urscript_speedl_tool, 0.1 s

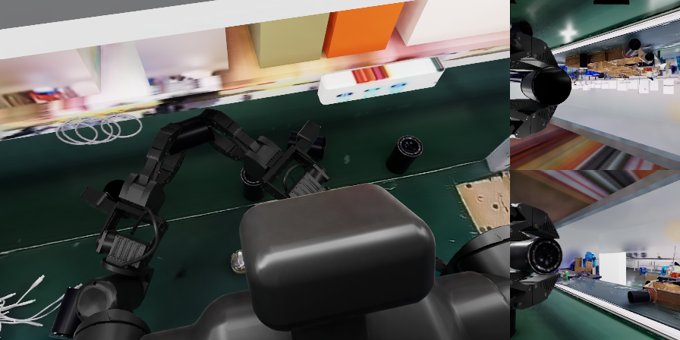R -103 642 453, -80 -1 60, 0 100 0, 62. L -159 642 422, 37 0 93, 1 -100 0, 61. Camera 881, 0 88 47, 100 0 0

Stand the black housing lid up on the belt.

speedl(in_tool([-0.007, 0.001, 0.000, 0.00, 0.00, 0.00]), a=5) # right
rq_move(185) # right
speedl(in_tool([-0.009, -0.004, -0.005, 0.01, -0.02, -0.01]), a=5) # left
rq_move(18) # left
